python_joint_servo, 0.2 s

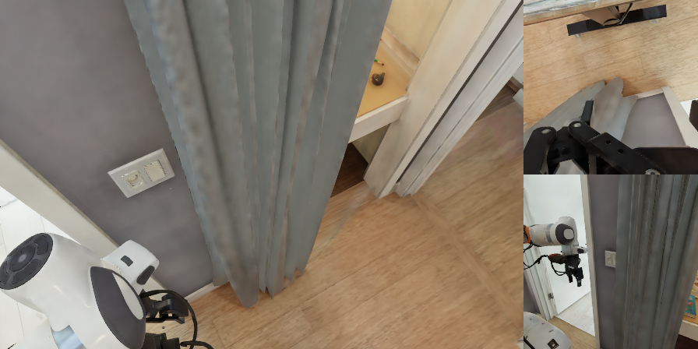R joints 5 -36 21 -141 6 95 31, 280 144 1121, -13 -17 -98, 15 97 -19, 88. Camera 138 -7 1857, 44 -17 -88, -35 -94 0
arm.servo_j([0.089, -0.628, 0.365, -2.461, 0.109, 1.658, 0.536])
arm.gripper.move(0.088)

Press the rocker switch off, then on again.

arm.servo_j([0.080, -0.726, 0.332, -2.490, 0.046, 1.809, 0.493])
